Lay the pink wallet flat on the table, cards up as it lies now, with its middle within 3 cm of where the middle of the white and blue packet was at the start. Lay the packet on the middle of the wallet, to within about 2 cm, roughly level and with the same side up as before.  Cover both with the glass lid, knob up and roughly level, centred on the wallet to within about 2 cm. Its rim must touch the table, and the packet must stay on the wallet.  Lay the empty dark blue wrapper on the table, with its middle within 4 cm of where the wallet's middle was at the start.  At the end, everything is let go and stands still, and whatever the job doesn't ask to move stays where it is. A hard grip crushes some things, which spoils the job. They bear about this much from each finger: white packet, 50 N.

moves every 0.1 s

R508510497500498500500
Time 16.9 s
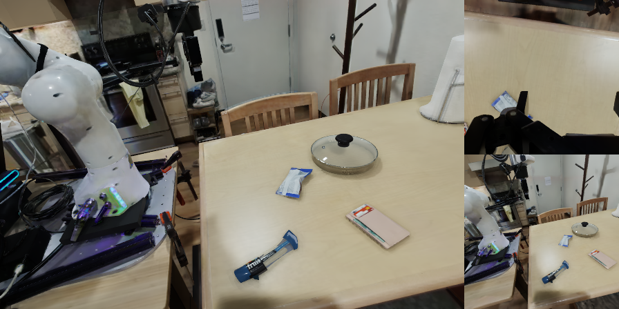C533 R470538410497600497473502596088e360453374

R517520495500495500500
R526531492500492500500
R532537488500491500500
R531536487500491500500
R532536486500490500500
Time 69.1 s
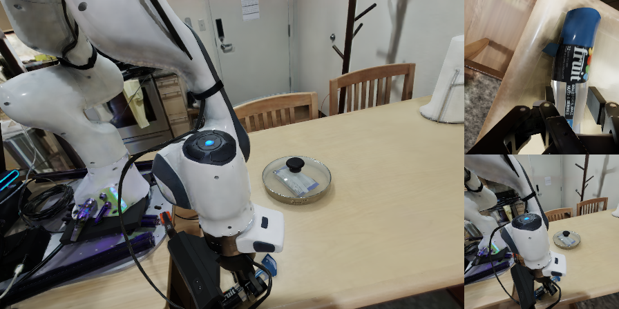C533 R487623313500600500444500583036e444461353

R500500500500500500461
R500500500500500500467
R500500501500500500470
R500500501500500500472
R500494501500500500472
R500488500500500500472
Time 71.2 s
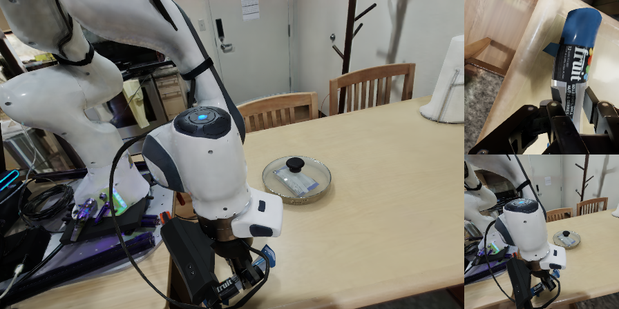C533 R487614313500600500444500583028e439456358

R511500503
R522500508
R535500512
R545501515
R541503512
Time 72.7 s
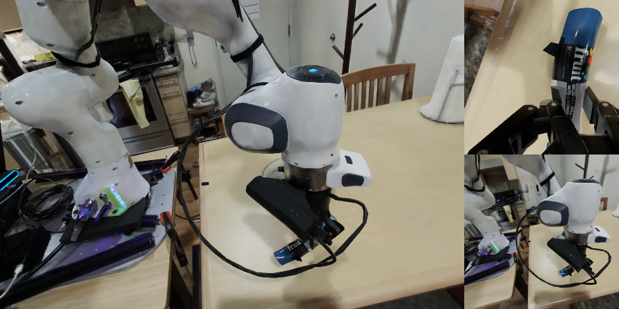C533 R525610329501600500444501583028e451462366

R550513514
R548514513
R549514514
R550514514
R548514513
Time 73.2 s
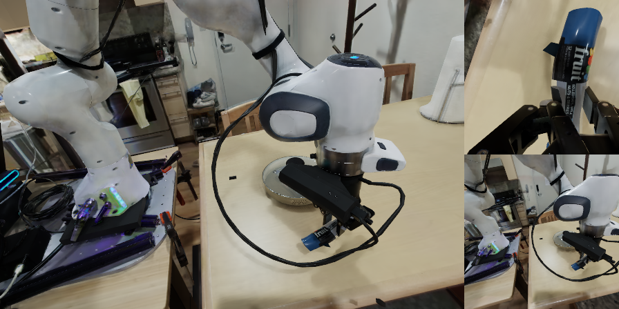C533 R541609335501600500444501583028e458467368

R549515514
R551515515
R543516512
R544518512
R542519512
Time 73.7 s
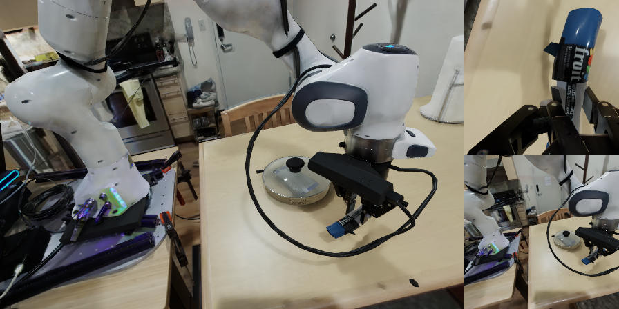C533 R555609340500600499444501583028e464474370

R535519509
R532522509
R528525508
R526526507
R521528505
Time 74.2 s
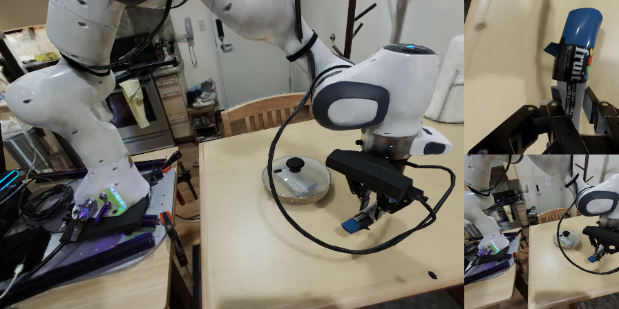C533 R563611343500600499444501583028e468480370

R516528504
R511527502
R509526502
R508522502
R507522502
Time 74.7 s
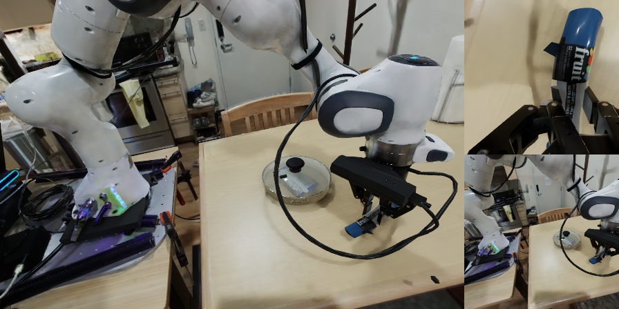C533 R566616343500600499444501583028e471484370

R507523502
R506523503
R506521503
R507519503
R507517502
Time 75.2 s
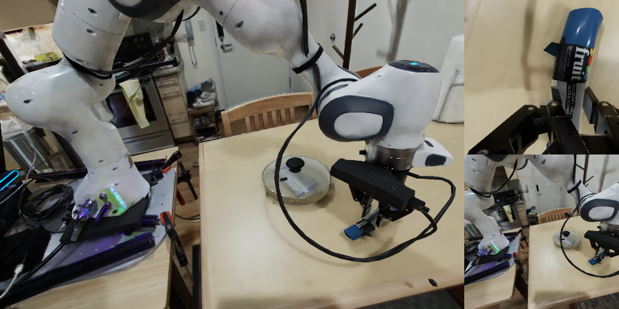C533 R566618344499600499444500583028e472486370

R507515502
R507515502
R507515502
R506514502
R505511500
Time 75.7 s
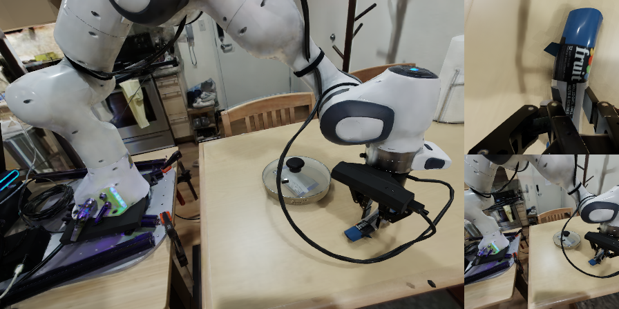C533 R566621344499600500444500583028e473488370

R505506499
R503501498
R502498499
R500497500
R499498501
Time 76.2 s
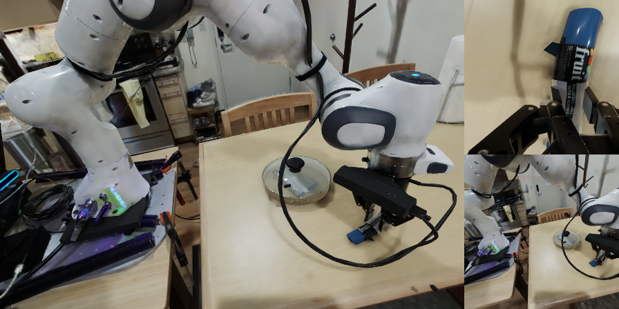C533 R568622344500600500445500583028e473490369

R498498502
R498499501
R498499501
R498499501
R498499501
R498499501
R498499501
R498499500
R498499501
R498499501
R498499501
R498498500
R498498500
R499498500
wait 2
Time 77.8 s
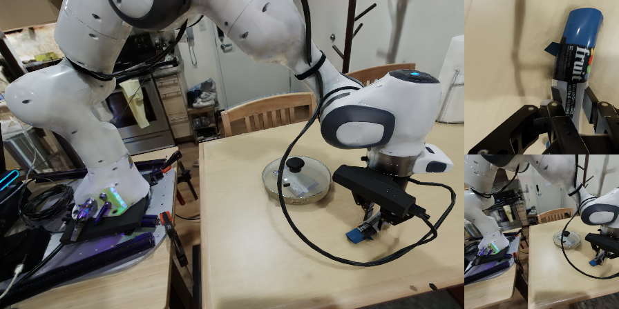C533 R567621344500600500445500583027e473489369

hold
hold
hold
R500500500500500500540
R500500500500500500540
R500500500500500500540
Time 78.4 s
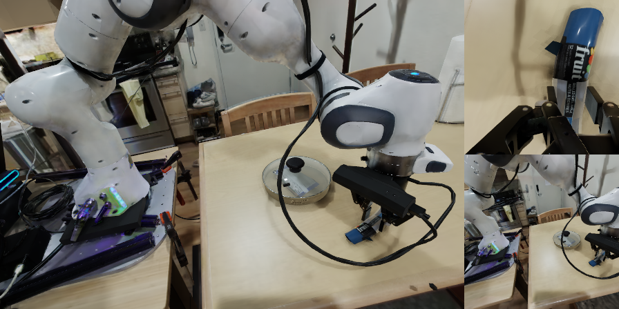C533 R567621344500600500444500583040e473489369

R500500500500500500540
R500500500500500500531
R500500500500500500522
R500492500500500500513
R500485500
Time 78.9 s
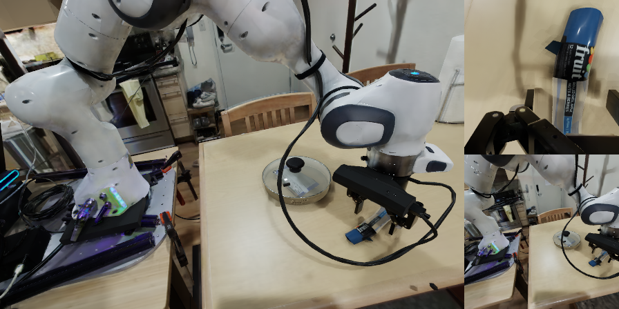C533 R568621344500600500444500583076e472488369

R500473500
R498463500
R496453501
R493446501
R492459501
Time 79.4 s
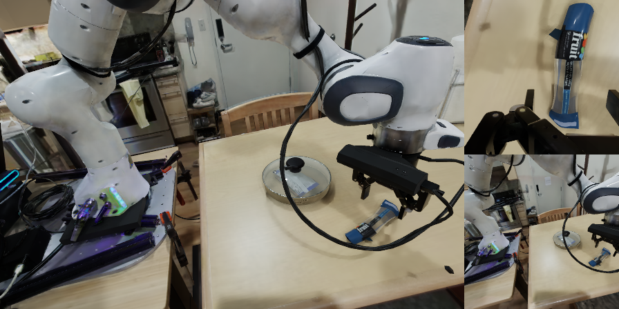C533 R570607344503600501444501583076e469482370

R491476500500500503500
R491492500500500503500
R491501499499500503500
R493504499499500503500
R495502499499500503500
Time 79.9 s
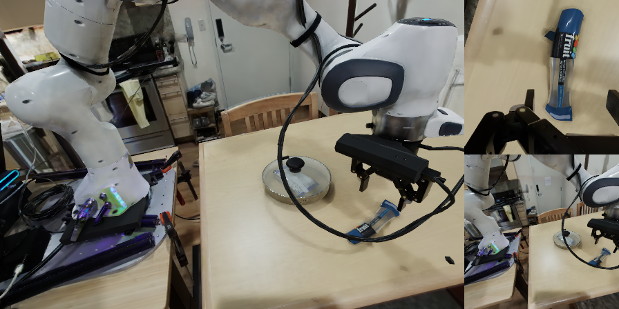C533 R568603344502600501444500583076e467478370

R497500499
hold
R501499498
R502498498
R503498498
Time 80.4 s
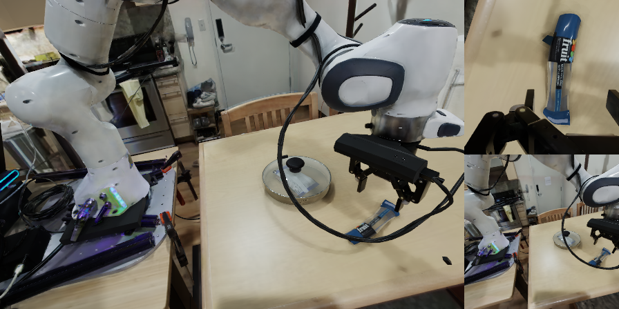C533 R567603344500600500444500583076e467478371

R503499499
R502500499
hold
hold
R501502500
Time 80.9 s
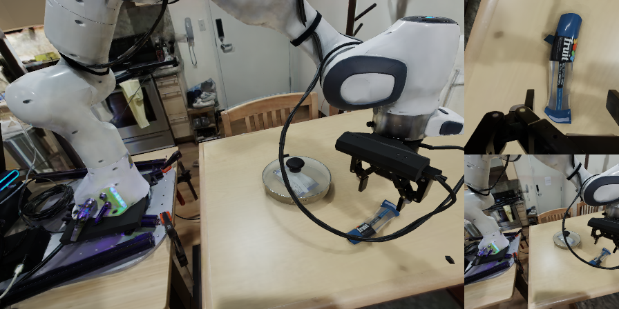C533 R567602344500600500444500583076e467478371

R501502500
R501502500
R501502500
R501502500
R501502500
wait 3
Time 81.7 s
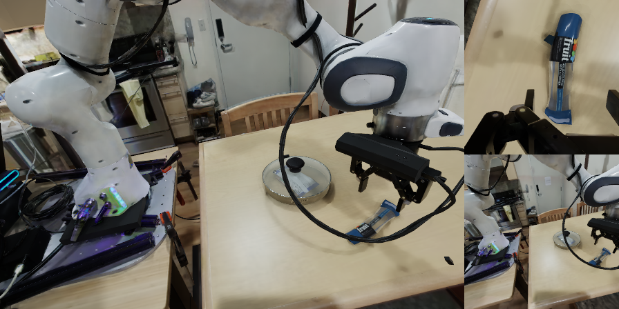C533 R567603344500600500444500583076e467478370

hold
hold
hold
hold
hold
